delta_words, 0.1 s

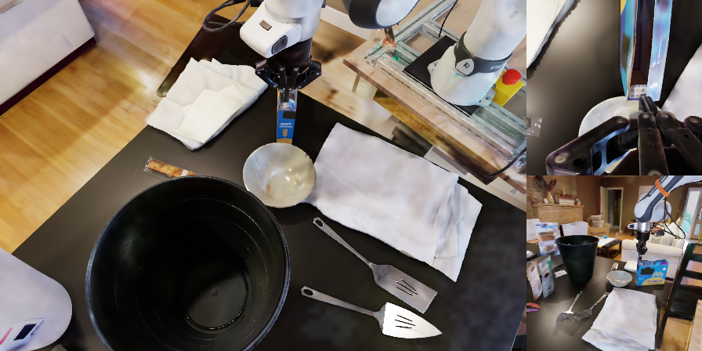R 48 550 473, 1 100 1, 100 -1 -4, 0. Camera 737, 0 89 46, 100 0 0

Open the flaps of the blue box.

R left 4 down 22 near 1 tipleft 1 close 1
